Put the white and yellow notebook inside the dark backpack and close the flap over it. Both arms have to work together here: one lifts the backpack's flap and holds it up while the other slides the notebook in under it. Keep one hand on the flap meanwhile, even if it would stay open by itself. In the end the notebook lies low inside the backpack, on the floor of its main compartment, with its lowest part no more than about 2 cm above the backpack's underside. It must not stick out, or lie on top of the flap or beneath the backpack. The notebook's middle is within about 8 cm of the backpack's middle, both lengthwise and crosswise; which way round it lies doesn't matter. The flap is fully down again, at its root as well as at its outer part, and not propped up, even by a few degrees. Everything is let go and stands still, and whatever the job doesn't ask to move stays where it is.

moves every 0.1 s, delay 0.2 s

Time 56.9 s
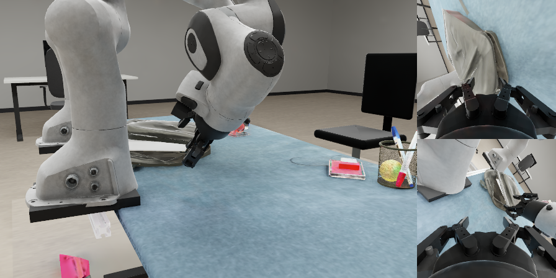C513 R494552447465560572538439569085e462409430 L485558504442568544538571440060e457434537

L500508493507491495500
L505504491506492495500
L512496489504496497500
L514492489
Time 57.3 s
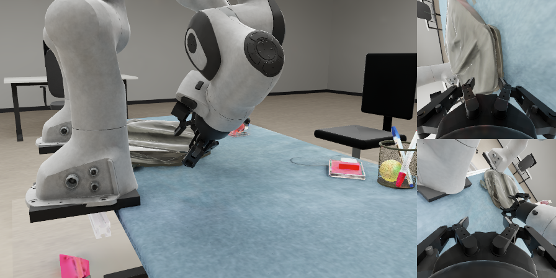C513 R494552447465560572538439569085e462409430 L484562501442569543552572455060e458437533

L515480488500500501510
L514471489500499501510
L510462492500499500522
L507461494500500500515
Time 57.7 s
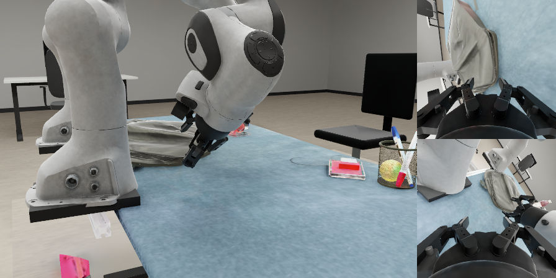C513 R494552447465560572538439569085e462409430 L490557497442569543554573457067e459438531

L501478497500500501512
L500494499
L498505500
L499502499
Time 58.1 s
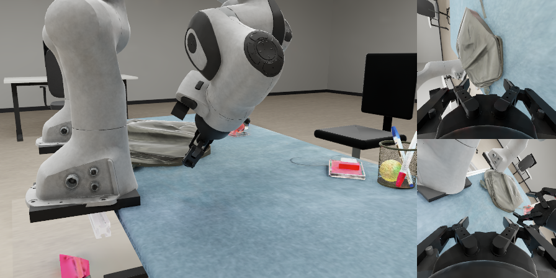C513 R494552447465560572538439569085e462409430 L493544495442569543554573458085e456435531

hold
hold
hold
hold
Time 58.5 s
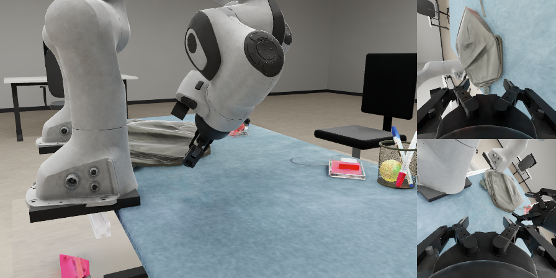C513 R494552447465560572538439569085e462409430 L492545495441569543554573458085e456435531

hold
hold
hold
hold
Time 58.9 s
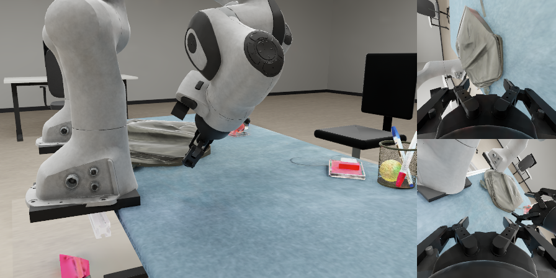C513 R494552447465560572538439569085e462409430 L492545495441568543554573458085e456435531

hold
hold
hold
hold
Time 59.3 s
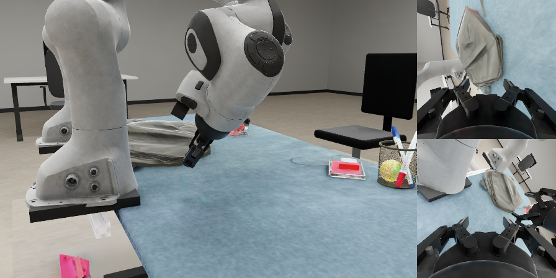C513 R494552447465560572538439569085e462409430 L492545495441568543554573458085e456435531

hold
hold
hold
hold
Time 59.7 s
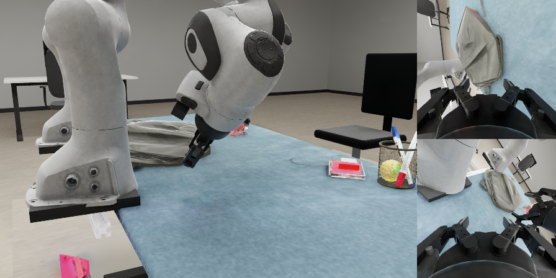C513 R494552447465560572538439569085e462409430 L492545495441568543554573458085e456435531

done
